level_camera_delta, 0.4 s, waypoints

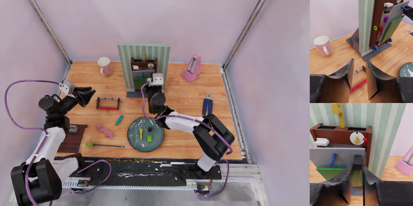R 1 648 527, -8 -17 98, 100 1 8, 14. L -295 660 456, 61 -4 79, 79 0 -61, 24. Camera 917, 2 86 50, 100 -2 0

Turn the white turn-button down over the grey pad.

R497504509503499499486 L500500500500500500500
